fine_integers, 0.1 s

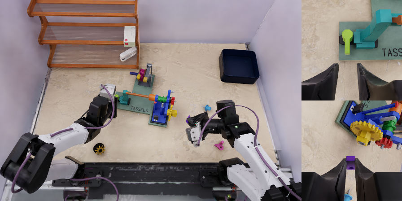R 211 -161 118, 26 79 -56, 70 24 67, 13. L 312 180 73, 84 -18 -50, -21 -98 1, 31. Camera -154 12 966, 48 -1 -88, 0 -100 1
21100,-16066,11812,-12094,-23552,-13909,1301,31232,17981,7296,26185,-2729,15006,3149

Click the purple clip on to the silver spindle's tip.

27128,-14864,15486,-12067,-18344,-16996,0,31229,17987,7282,26197,-2740,14993,3182
